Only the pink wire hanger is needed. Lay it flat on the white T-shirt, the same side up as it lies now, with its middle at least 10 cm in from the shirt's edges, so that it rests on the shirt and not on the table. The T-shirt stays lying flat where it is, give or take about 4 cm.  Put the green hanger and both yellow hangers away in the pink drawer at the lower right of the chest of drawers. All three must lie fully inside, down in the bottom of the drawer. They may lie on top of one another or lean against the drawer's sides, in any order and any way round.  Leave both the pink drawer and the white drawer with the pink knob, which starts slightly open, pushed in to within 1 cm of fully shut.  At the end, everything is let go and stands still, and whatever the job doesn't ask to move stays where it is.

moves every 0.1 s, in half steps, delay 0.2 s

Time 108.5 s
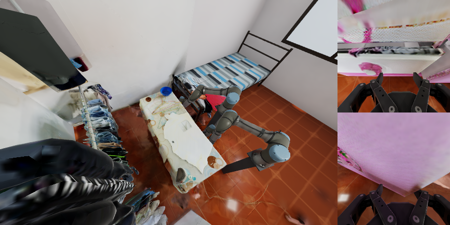C556 R528907522456569442421501561088 L598878388438571467453500588088

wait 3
R494496510 L477512491
R489494521 L455524482
R494468522 L445524478
R503448514 L455516482
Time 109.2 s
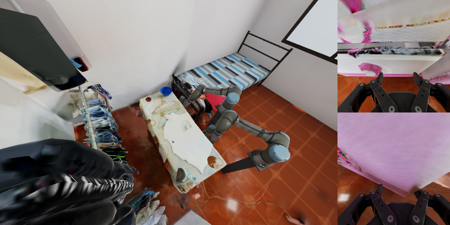C556 R528906523456568442421501561087 L596880387438571467453500588088

R511402509 L465508485
R509374512 L468506487
R513350510506508499500 L471502487
R513346510508514495500 L471502487
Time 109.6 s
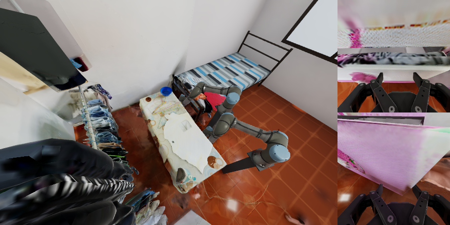C556 R529895525456568442421501561087 L588883384438571467453500588088

R514344508510518492500 L479500489
R511344509509516494500 L485500493
R511382462511526490500 L489500495
R516420416512538488500 L489500495
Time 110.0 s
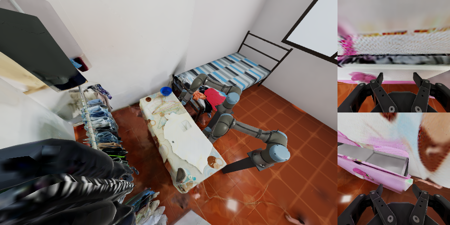C556 R532868527454572448426501567087 L584883382438571467453500588088

R518466375512546484500 L492500498
R515480373513546487500 L496500500
R496518399508530491500 L517496506
R479544428505516496500 L535492512
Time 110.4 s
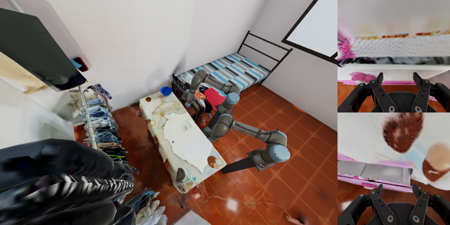C556 R535855511450579465443501582087 L583883381438571467453500588088

R466570456 L555488517
R463572461 L556484520
R478558479502502497500 L560484521
R495544490 L560484521
